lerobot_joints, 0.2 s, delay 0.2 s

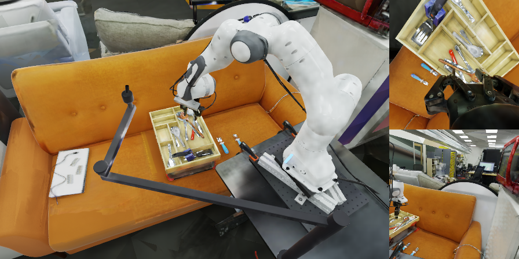R joints 23 54 -1 -105 26 158 54, 557 221 230, -5 13 -99, 85 53 3, 62. Camera -259 655 1265, 55 -31 -78, -49 -87 0
{"j1.pos": 22.6, "j2.pos": 53.8, "j3.pos": -1.1, "j4.pos": -105.4, "j5.pos": 26.4, "j6.pos": 158.1, "j7.pos": 54.2, "grip.pos": 72}

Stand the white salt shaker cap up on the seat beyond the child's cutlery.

{"j1.pos": 15.5, "j2.pos": 61.3, "j3.pos": -0.5, "j4.pos": -89.2, "j5.pos": 18.8, "j6.pos": 145.6, "j7.pos": 40.2, "grip.pos": 72}
